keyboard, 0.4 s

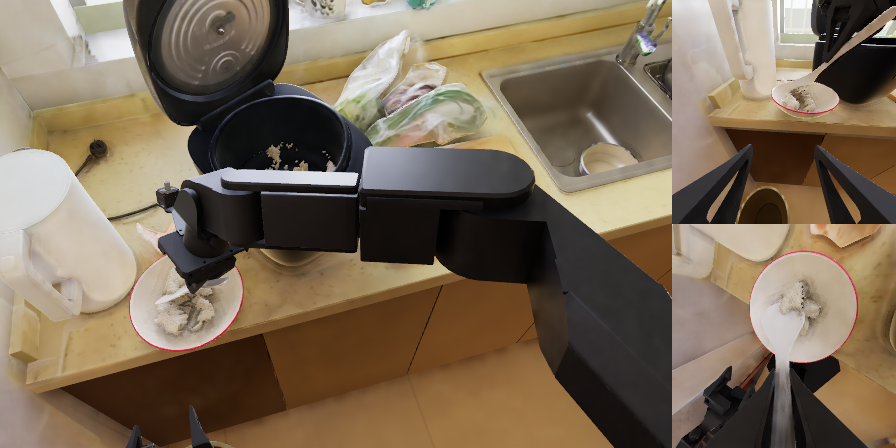R -197 616 314, -31 93 -20, 69 37 63, 16. L -227 683 138, -33 24 91, 94 0 34, 70. Camera 773, 0 83 56, 100 0 0

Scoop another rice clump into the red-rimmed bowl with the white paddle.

R> a7 r73 w7 k2 e5 l5 x16
